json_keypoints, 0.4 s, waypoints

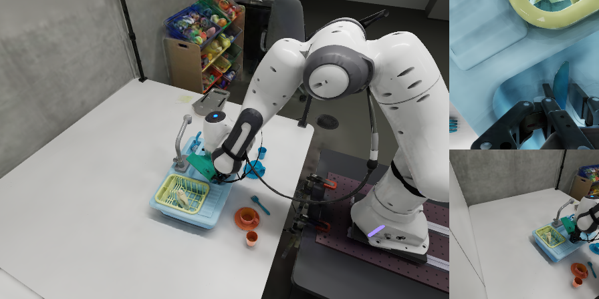R 569 -10 54, 0 -1 -100, 91 -41 0, 27. Camera 295 543 907, 27 -62 -74, -92 -40 0
{"arm": {"points": [569.9, -9.1, 174.2, 548.2, -0.3, 54.3, 590.7, -19.3, 54.2]}}

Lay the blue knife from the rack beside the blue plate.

{"arm": {"points": [570.3, -9.2, 172.8, 549.9, -0.9, 52.8, 589.7, -18.7, 52.7]}}
